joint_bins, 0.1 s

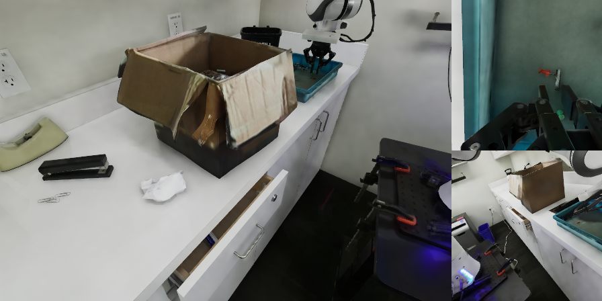R joints -21 40 -27 -90 21 125 40, 509 -476 36, 0 1 -100, 99 -11 0, 22. Camera 398 623 439, 35 -68 -64, -89 -45 -1

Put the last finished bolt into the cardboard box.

128 128 128 128 128 128 128 63
